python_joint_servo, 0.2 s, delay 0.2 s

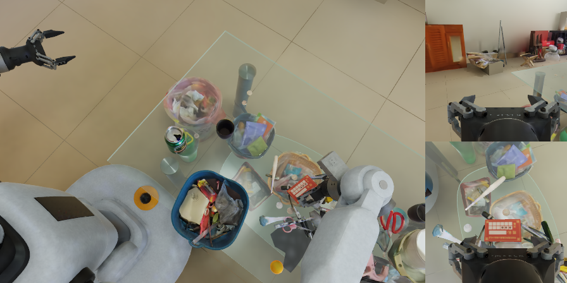R joints -138 -32 91 67 25 -18 -77, 541 -434 82, 3 14 -99, 97 -25 0, 102. L joints 87 -59 -84 -111 -26 34 62, 421 446 165, 89 -37 -27, -39 -92 0, 102. Camera 260 -276 1001, 22 18 -96, 63 -78 0
right.servo_j([-2.407, -0.560, 1.596, 1.163, 0.440, -0.308, -1.344])
right.gripper.move(0.102)
left.servo_j([1.523, -1.034, -1.473, -1.935, -0.450, 0.593, 1.077])
left.gripper.move(0.102)

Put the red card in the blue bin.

right.servo_j([-2.441, -0.515, 1.580, 1.311, 0.397, -0.394, -1.165])
